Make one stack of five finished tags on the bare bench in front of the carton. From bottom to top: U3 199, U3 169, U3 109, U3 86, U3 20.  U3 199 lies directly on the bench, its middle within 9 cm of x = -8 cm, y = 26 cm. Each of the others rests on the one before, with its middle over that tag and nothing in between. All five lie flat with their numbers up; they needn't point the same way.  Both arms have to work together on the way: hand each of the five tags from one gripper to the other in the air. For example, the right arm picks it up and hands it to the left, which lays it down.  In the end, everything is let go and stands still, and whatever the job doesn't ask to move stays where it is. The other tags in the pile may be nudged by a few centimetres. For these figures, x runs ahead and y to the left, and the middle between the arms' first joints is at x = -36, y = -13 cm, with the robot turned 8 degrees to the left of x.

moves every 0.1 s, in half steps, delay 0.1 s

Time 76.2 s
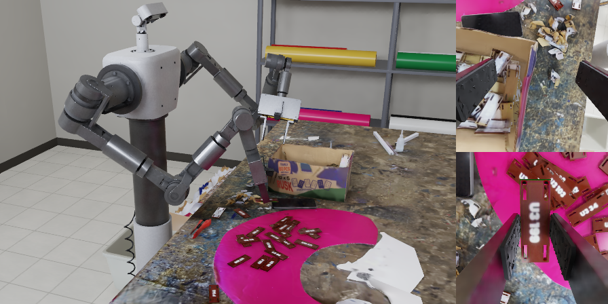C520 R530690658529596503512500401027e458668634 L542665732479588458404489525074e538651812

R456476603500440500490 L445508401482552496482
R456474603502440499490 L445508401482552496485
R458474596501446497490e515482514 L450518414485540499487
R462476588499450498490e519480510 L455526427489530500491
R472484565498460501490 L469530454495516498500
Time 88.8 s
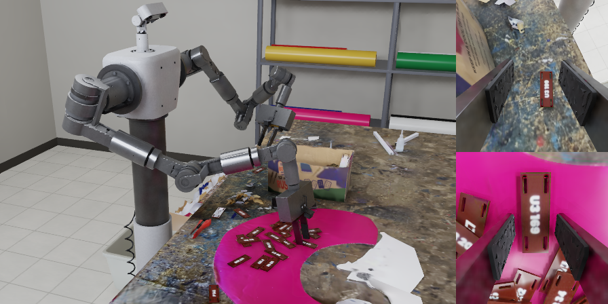C520 R561713622520597486443500418038e470653626 L536684775462582456425500566043e521662854

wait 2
R500504500
R500506500
R500506500
R500504500
R500502500500500500481
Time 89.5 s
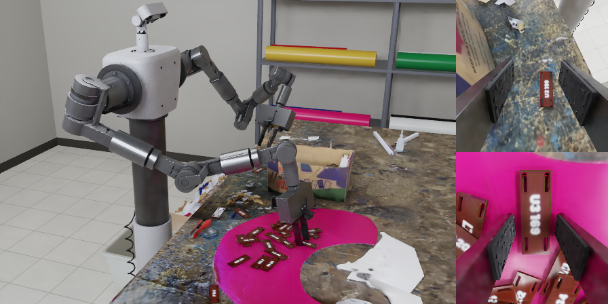C520 R561713622520597486443500418038e470653626 L536684775462582456425500566043e521662854

R500502500500500500481
R500502500500500500492
R500500500500500500493
R500500500500500500493
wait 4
R498484501 L500492487
R498466501 L499486475500502500500
R488444519500488500490 L494478453500504500500
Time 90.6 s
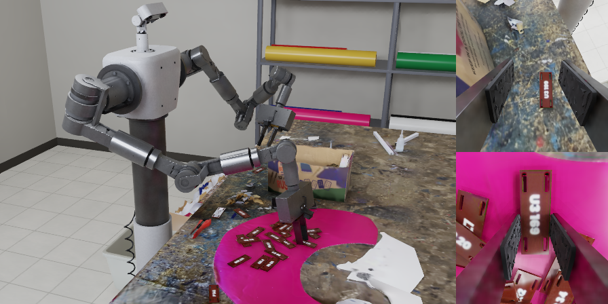C520 R560712622520597487443500418027e469654626 L536683774462582457425500567043e522661852

R479428535500478500490 L490472436500506500500
R457444564500462500490 L481468418
R440462587500448500490 L473468406
R431472599500444500490 L469470401
R433470598500442500490 L466472400
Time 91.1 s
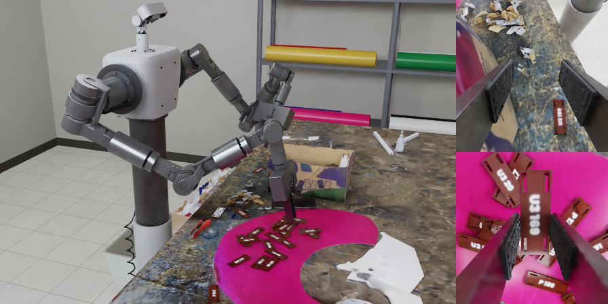C520 R550698638523597494472500404027e466658629 L531676754460582459427499568043e529660835

R433472598500442500490 L472474398
R433472598500444500490 L479476395
R433472598500444500490 L487478394
R435470598502442499490 L492480395
R433470598502442499490 L498482394
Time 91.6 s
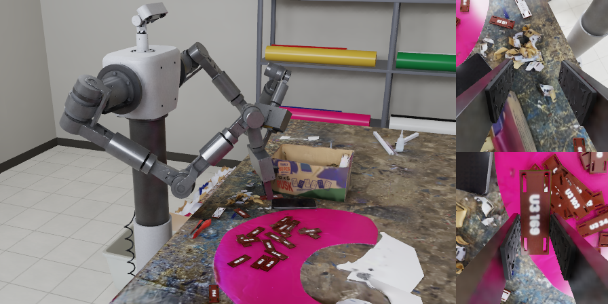C520 R533690664523597507526500403027e462663635 L525670727460582458427500569043e534658812

R433470598500442500490 L504484392500498500500
R438472593500448500490 L498498405
R443474584500452500490 L491512421
R458480562500462500490e510486511 L487524452
R471484542500474500490e511486502 L485528476
